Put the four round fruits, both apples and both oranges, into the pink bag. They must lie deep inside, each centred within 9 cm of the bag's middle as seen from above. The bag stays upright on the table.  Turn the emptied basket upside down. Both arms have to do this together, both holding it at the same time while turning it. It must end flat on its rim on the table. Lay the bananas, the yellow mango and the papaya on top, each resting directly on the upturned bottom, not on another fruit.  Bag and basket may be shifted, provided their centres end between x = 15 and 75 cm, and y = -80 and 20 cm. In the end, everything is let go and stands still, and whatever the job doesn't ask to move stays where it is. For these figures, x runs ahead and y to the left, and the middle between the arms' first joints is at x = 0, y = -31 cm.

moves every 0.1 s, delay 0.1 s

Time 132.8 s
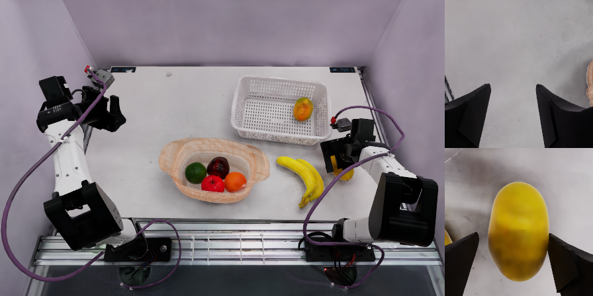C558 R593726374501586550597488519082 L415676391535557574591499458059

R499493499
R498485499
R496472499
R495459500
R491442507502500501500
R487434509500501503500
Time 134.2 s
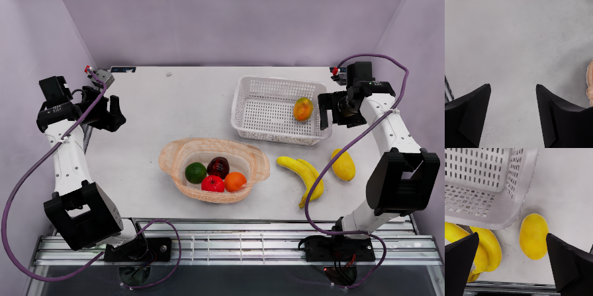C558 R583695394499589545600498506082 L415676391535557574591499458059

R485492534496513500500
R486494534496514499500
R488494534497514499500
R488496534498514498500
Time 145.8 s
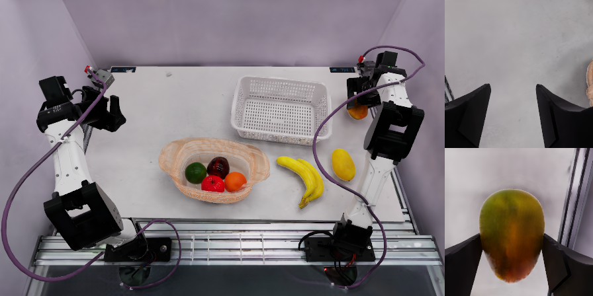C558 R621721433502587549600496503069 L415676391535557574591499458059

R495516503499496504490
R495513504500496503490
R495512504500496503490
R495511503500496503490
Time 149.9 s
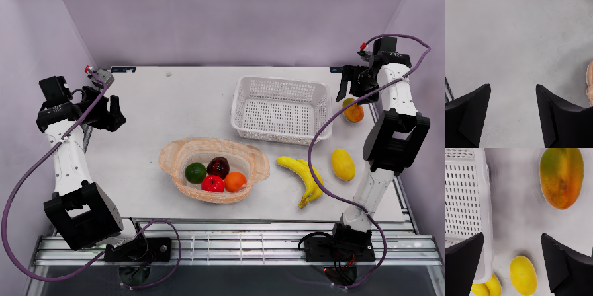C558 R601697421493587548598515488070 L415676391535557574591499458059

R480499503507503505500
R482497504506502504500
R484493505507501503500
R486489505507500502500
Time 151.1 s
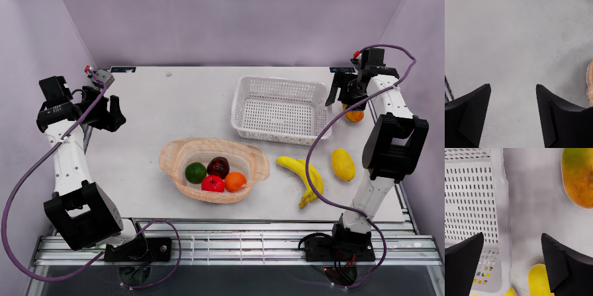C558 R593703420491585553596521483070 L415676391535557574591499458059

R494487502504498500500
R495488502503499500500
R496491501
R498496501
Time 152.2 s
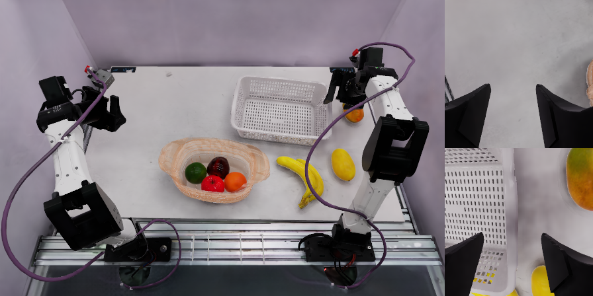C558 R591702420490583555596522484070 L415676391535557574591499458059

R495526502
R498522505503501499500
R500516505
R500516503
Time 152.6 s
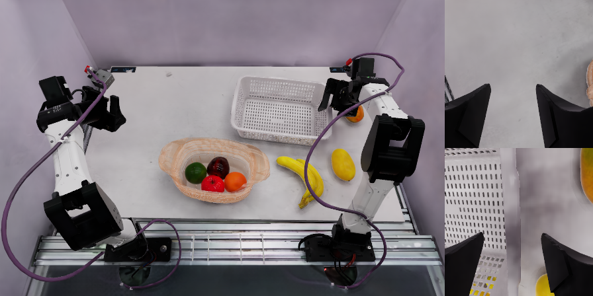C558 R588710419489583555596523484070 L415676391535557574591499458059

R500516503
R500517501
R500518499
R501519499
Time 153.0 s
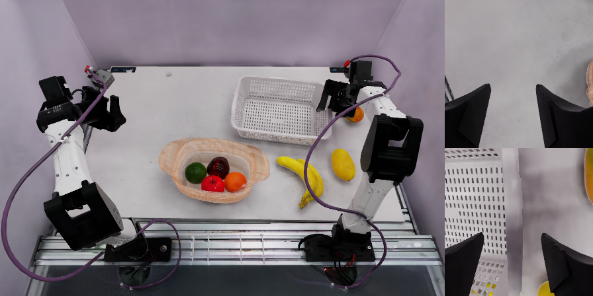C558 R588712420489582557596523485070 L415676391535557574591499458059

R501519498
R502514498497501499500
R503509498497501499500
R503508498497501499500
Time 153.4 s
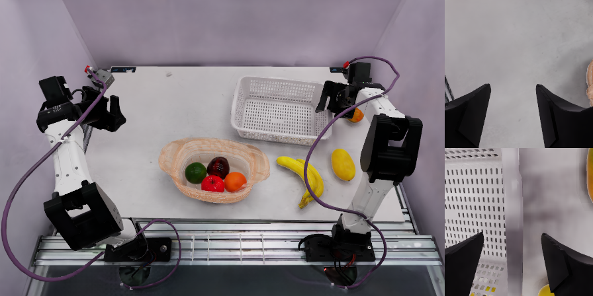C558 R587713421489581557596523485070 L415676391535557574591499458059

R503508498497501499500
R503508498497501499500
R503508498497501499500
R503508498497501499500
R503507498
R502507499
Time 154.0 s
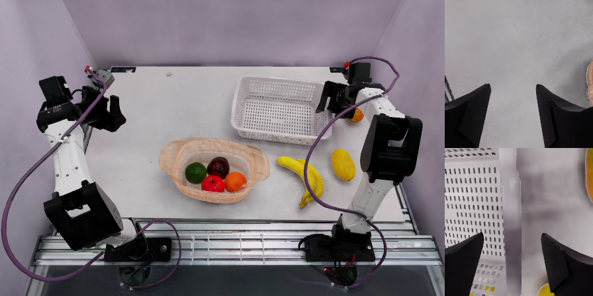C558 R588713420490582557596523484070 L415676391535557574591499458059

R501505500
R501503500
hold
hold
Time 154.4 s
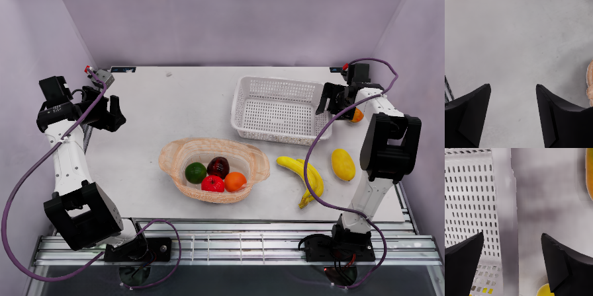C558 R588715420491583555596522483070 L415676391535557574591499458059

hold
R500499500501500500460
R500499500501500500460
R500499500501500500460
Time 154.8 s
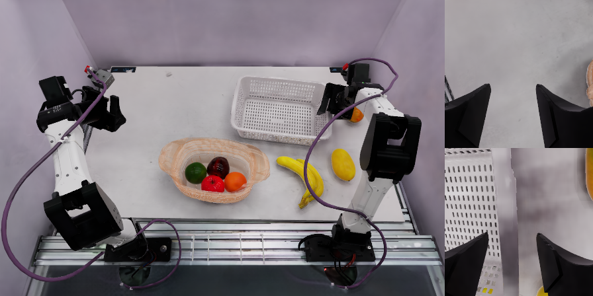C558 R588715420491583555596522483045 L415676391535557574591499458059

R500499500501499500467
R500499500501500500472
R501499500501500499487
R501499500501500499487
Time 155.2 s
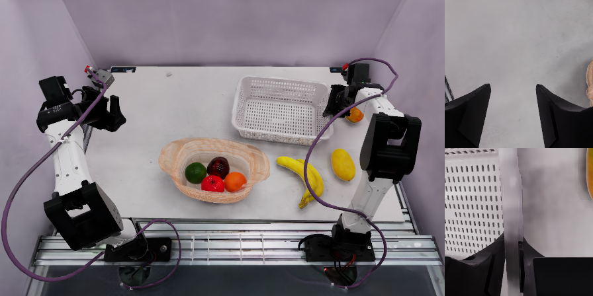C558 R588715420490583555596522484013 L415676391535557574591499458059

R499492501500500500487
R496485502
R487481505500499500490
R478478508500497500490
R465482513501496500490
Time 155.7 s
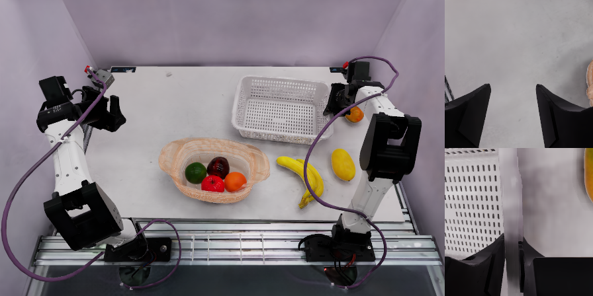C558 R587713420491583555596521483013 L415676391535557574591499458059

R455488516501495502490
R457495515500496503490
R456499516499496503490
R457498516499497503490
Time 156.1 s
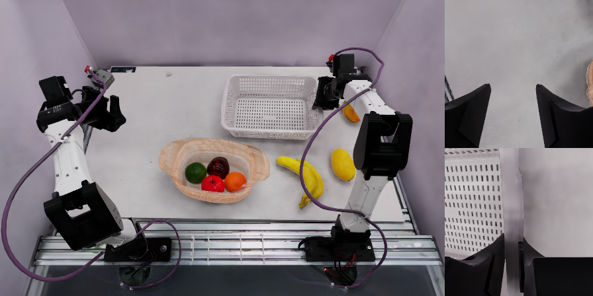C558 R576710424489583555598520490013 L415676391535557574591499458059

R459496517500497502490
R456496517500497502490
R457496515500497502490
R461497514500498502490
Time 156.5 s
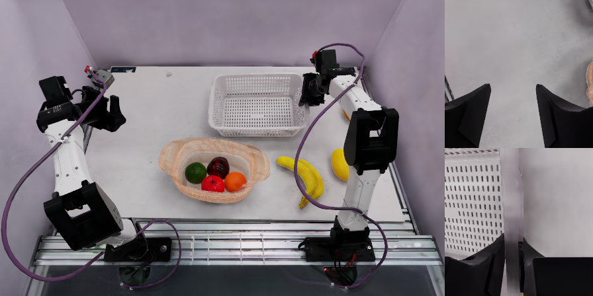C558 R564710429487583554598520494013 L415676391535557574591499458059

R472497510
R477500508499499502490
R481502507
R482504507
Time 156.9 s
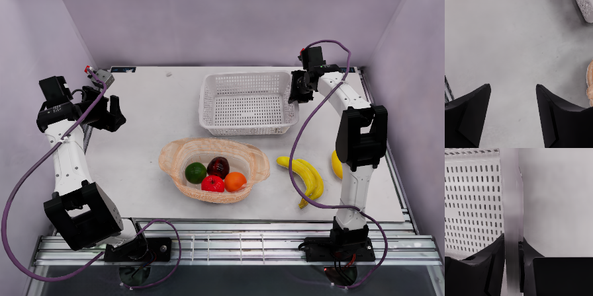C558 R556710432485583554598520497013 L415676391535557574591499458059

R481505506499499502490
R484503504
R487504503
R490506502
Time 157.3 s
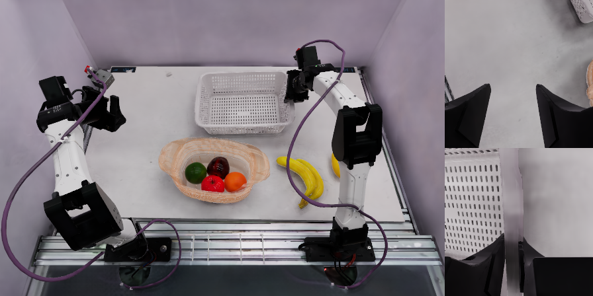C558 R553711434484583554598520497013 L415676391535557574591499458059

R490508502
R489511502
R489512502
R490511502
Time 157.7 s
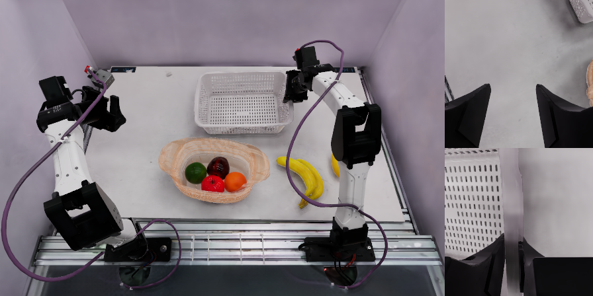C558 R552712434484583554598521497013 L415676391535557574591499458059

R492510501
R493509500
R493509500
R493509500
R493509500
R494509500
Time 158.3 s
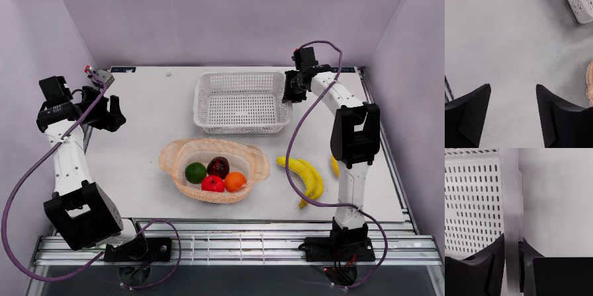C558 R551712435484583554598521497013 L415676391535557574591499458059

R496507499
R498504498
R500503497
R501502497
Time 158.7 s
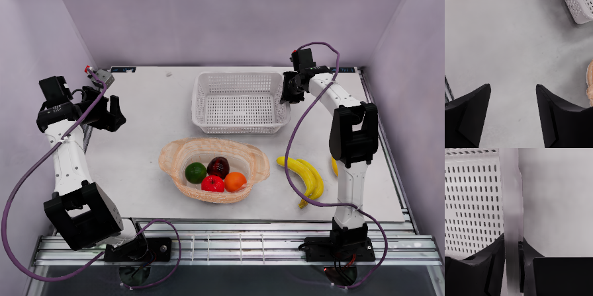C558 R550714435483582554597522497013 L415676391535557574591499458059

R501502497
R501501497
R501501497
R501501497
R501501498
R501501498
R501501498
R501501498
R501501498
R501501498
R501501498
R501501498
R501501498
hold
R501500498500499500540 L503502504503504501500
R500500499500499500540 L507505509506508502500
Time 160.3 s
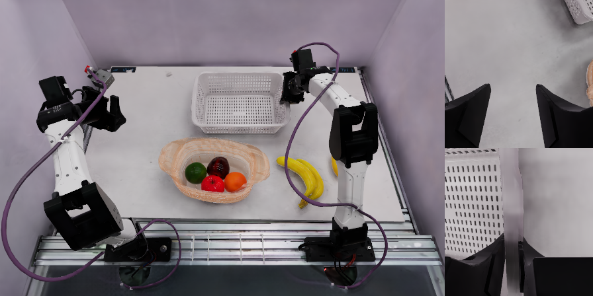C558 R550714435483583553597522497015 L415676391535557574591499458059

R501491500500500500540 L510508514510512504500
R501479505502501501510 L513511517512515504500
R502463507503501502506 L515510519513516505500
R502448511505502502500 L515508521514517505500
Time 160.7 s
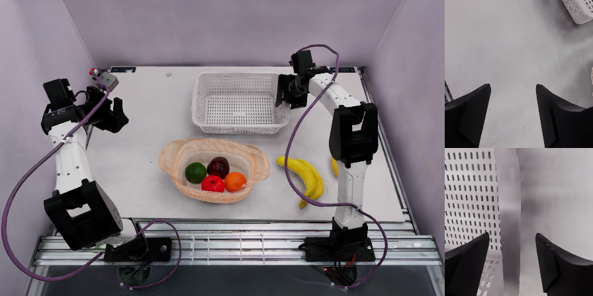C558 R550715432484586549598520498058 L416679394539554575587504451059

R502456511505502503500 L511505517511513504500
R507459508506497503500 L511506516512513504500
R511463504506493502500 L512507516512513504500
R513467504510486502500 L515509517514515505500
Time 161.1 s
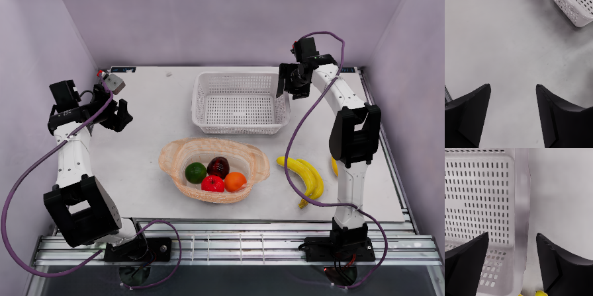C558 R550704433483584551598519501058 L419680398545548575581513443059

R515466509515482503500 L516510519514516505500
R516470510519478504500 L515509519515517505500
R514468511522476504500 L515508520515517505500
R510464514526475504496 L516508519516516505500
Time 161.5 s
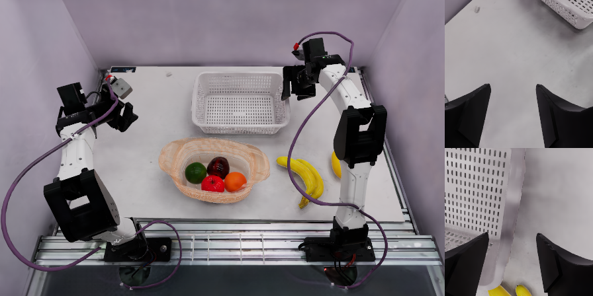C558 R555705431474584548596519518058 L422683402553542574573523435059

R508461517529474503500 L517509518516516505500
R507462517530474503493 L517509517516516505494
R507463517531475502500 L516508517517516505494
R507464517532475502494 L516508517517516505492
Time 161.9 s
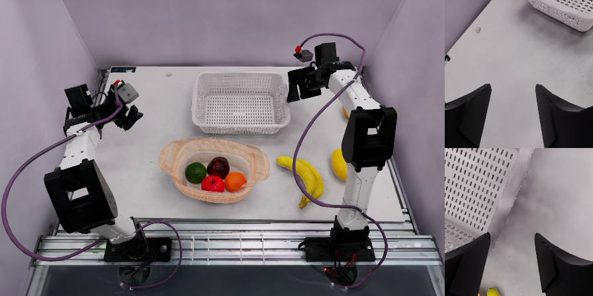C558 R558704431462576552589515543053 L426686407560536571563534430056

R507464516532476502500 L517508516517516505500
R506463516533476501494 L517508516517516505495
R506462516533476501495 L517508515517516505500
R506463515534477500494 L517509514516515505495
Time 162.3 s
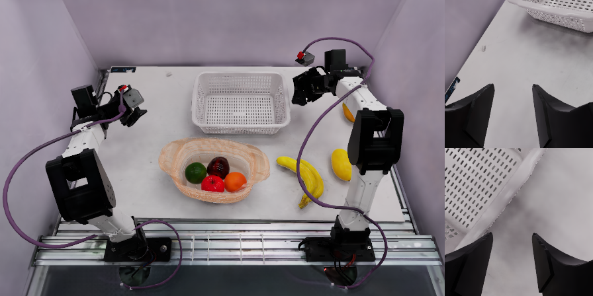C558 R561705432450567555577506563047 L429688413568529568552547428049

R505463514535477500500 L517509514516515505500
R505464512535478500495 L518510513516515505495
R505464512535478499500 L518510513517515504500
R504463512536478499495 L517509513517515504495
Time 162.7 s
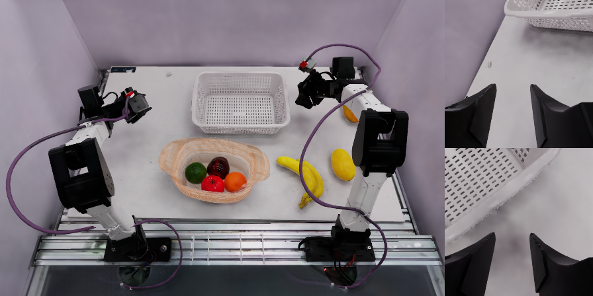C558 R563706433440557556562490577041 L433692417574524562541558430044

R504464512536479499500 L517507513517515504500
R503465510536479498500 L517506513518515504500
R503465509537480498500 L517504514518514504500
R503467508537480498500 L517501515520514505500
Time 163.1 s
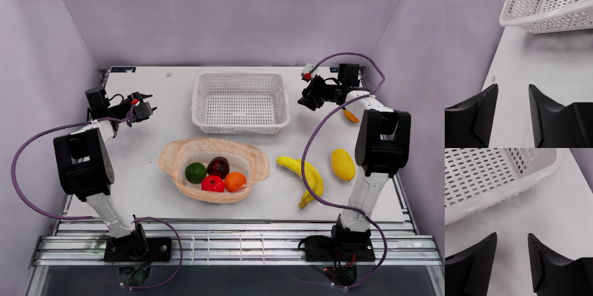C558 R564706434431546556547470583038 L437697421581519556530568433040

R503470507536481498500 L516498517521514505500
R502471507536481497500 L516496517521514505500
R502475507536482497500 L516497517521513504500
R501481505535482497500 L517499515520513504500
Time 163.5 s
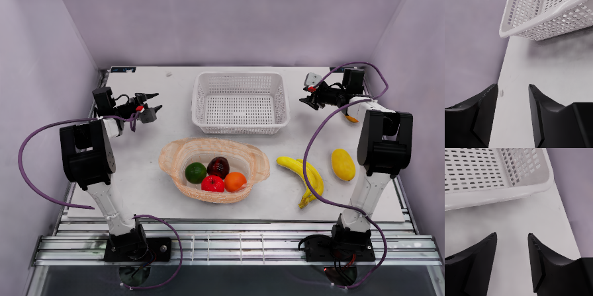C558 R565704435424534555531446578038 L440699425586514549520578441040

R501488504533482497500 L518501515521513504500
R501493503532483497500 L519501514521512505500
R500494502532484497500 L519501514521511505500
R500493501532484497500 L520501513521510505500
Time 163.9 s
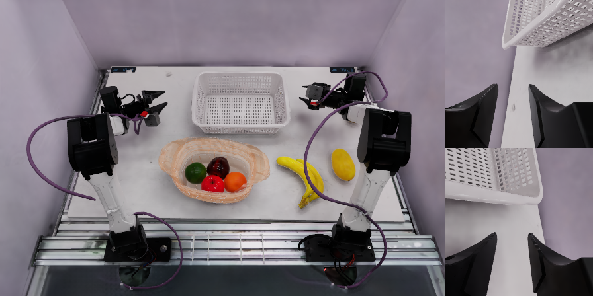C558 R564704437417524550517425564038 L445702430590510542512587453040

R500492501532484497500 L520501513521509505500
R500492501533485497500 L521503512521508505500
R500493499533485497500 L522504512521508505500
R499493498531486497500 L521503511521507505500
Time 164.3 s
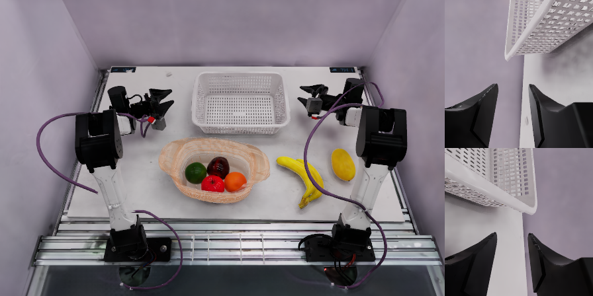C558 R563706438412515544507410544038 L450705433593508536505595468040

R500493497528488497500 L519502510519505504500
R501491497525489498500 L516501508517504504500
R503489498519492499500 L511498506512503502500
R504490498516493499500 L509498507511502502500
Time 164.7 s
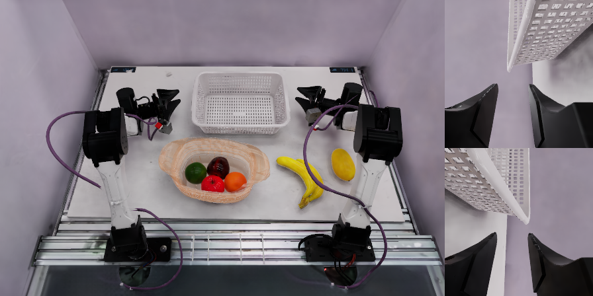C558 R561708438408509538500403523038 L456707435595506532500598482040

R505490499514494499500 L508499507510502502500
R505490499514494499500 L509501507509502502500
R506492500514495499500 L511503506509502502500
R506492501514495499500 L511503506509501502500
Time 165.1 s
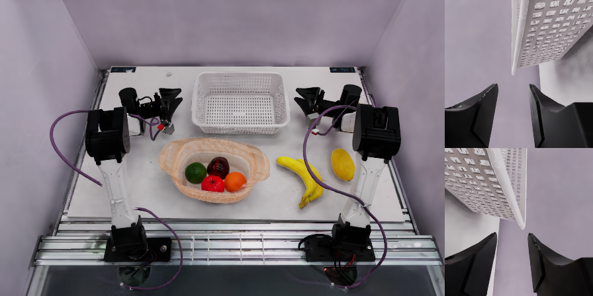C558 R560708437406507534497401513038 L458707436595505531498600490040

R506491502512496500500 L509502505507501502500
R507489502510497500500 L505501505505500502500
R508488502507497500500 L502499506504499501500
R508488501505498500500 L501500506
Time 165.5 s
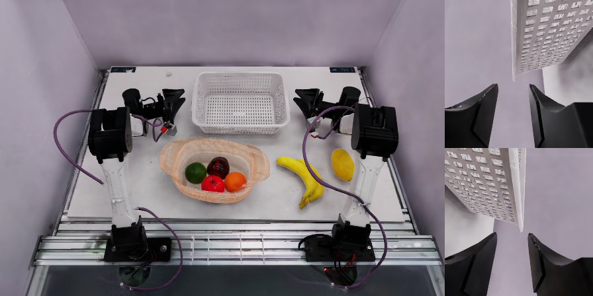C558 R560709437405505532496400504038 L460707436595504529497600496040

R508488501503498501500 L501501505
R508490501 L501502505
R507491501 L501502505
R504494501 L501502504
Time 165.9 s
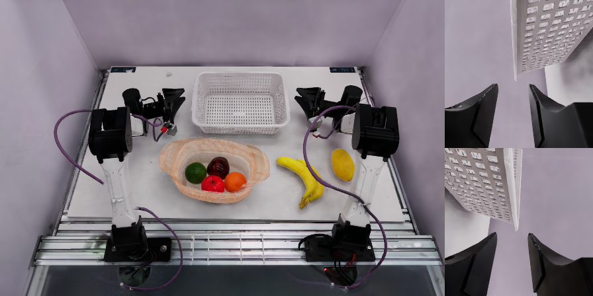C558 R561707437405504531496400501038 L460707437595504530496600498040

L501500502
hold
hold
R500502501
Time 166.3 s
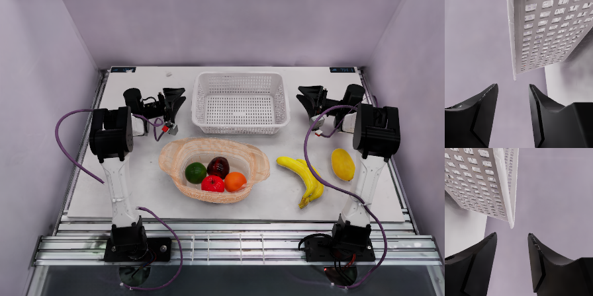C558 R562705437405503530497400501038 L460707438595504531496600498040

R500502501
R500502501
hold
hold
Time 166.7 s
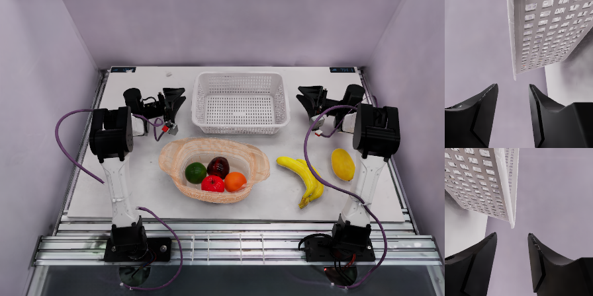C558 R562706437405503530497400501038 L460707438595504531496600498040

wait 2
R493502499500500499493 L506501500499503500492
R486503497500499500493 L513501501499505500492
R482503497500499500491 L518501501499506500490
R480503497500498500495 L520503499498506500495
R479505496 L517506497497505500500
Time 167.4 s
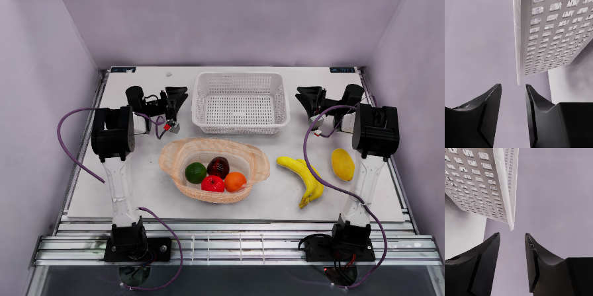C558 R560705437404503529497400500030 L463706439596504528496600500030

R486507497 L510507498497504500500
R489507498498500500495 L508506499498503500500
R490507498498500500495 L507505499498503500500
R488506498 L509505499498504500500
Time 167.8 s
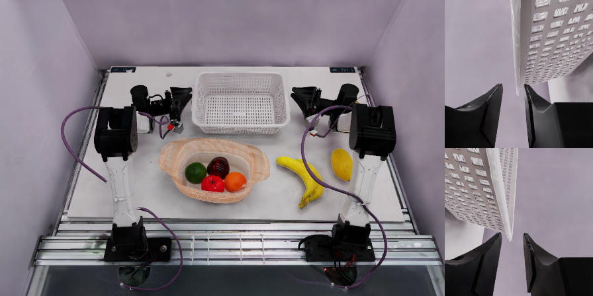C558 R556705437404503527497400499026 L467707438597504526496600499029

R486506498498499500500 L511504499498504500500
R486505498 L510504499498504500500
R490505498 L507505498498503500500
R493504499 L504505498498503500500
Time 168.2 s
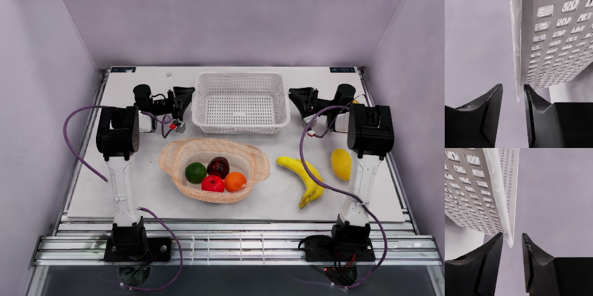C558 R553706436403503525497400499024 L470706438597504524496600499029

R496504499498501500475 L502505498498502500472
R496504499498501500475 L501505498498502500472
R496504499498501500486 L501505498498502500484
R496503499 L501504498
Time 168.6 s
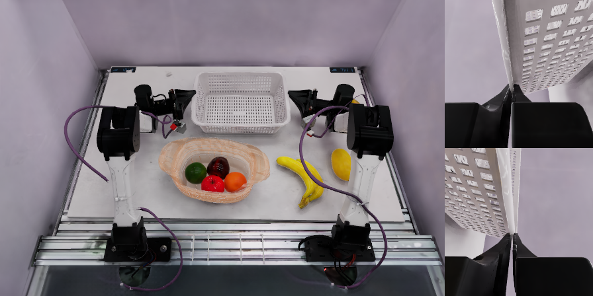C558 R553706437403503526497400500004 L470707438597504524496600499004

R496502499 L501502498
R496500498 L501501498
R496500498 L501501498
R496500499 L501501498
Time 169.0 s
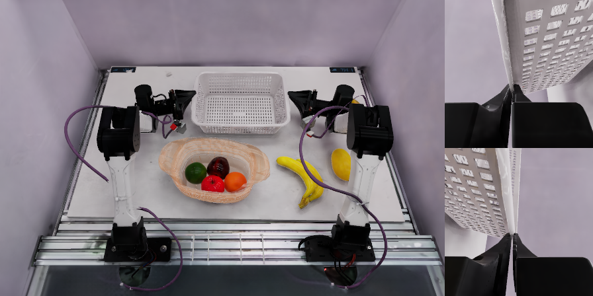C558 R553707436403503526497400501004 L470707438597505523496600498004

R496499499 L501501498
R497499499 L501501498
R497499499 L501501498
R497499499 L502501498
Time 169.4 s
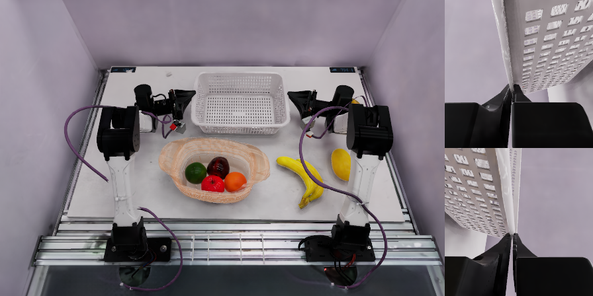C558 R553707436404503526497400500004 L470707438597505523496600499004

R498499499 L502501498
R498499499 L502501498
R498499499 L502501498
R498499499 L502501498
R498499499 L502501498
L502501498
L502501498
L502501498
L502501498
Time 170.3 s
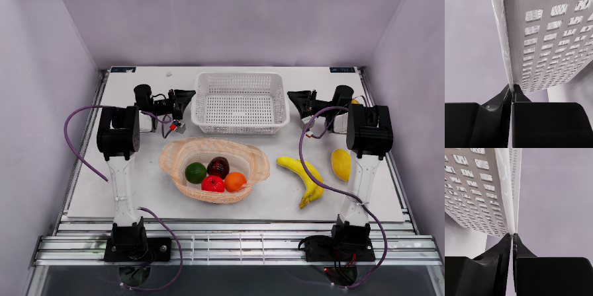C558 R553707436404503527497400501004 L470707438597505523496600499004

L502501498
L502501498
R499489500497499501496 L502490498496501499497
R499478500493499502496 L502479499492501498497
R499470499487500503496 L502471498486500497497
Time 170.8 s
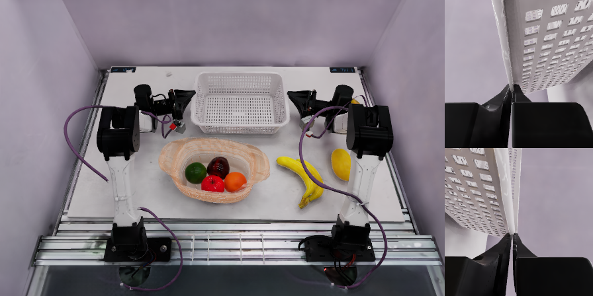C558 R553707437404504527497400502004 L470707439597504523496600497004

R499463499482500505496 L502463498481500496497
R499462499479500505496 L502462497477499496497
R499465500478500506496 L502462499476498496497
R499469501477499506496 L501463500476497496497
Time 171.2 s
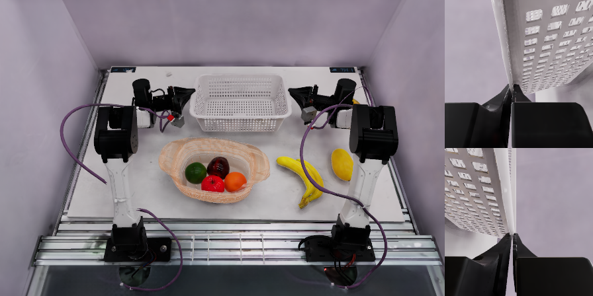C558 R553702436404506529501403524004 L470704438597506522500597475004

R499470502478499506496 L501465500477497496497
R499472502478500506496 L501467501477496496497
R499475501478500507496 L501467501477496496497
R499477500477500507496 L501468501477495496497
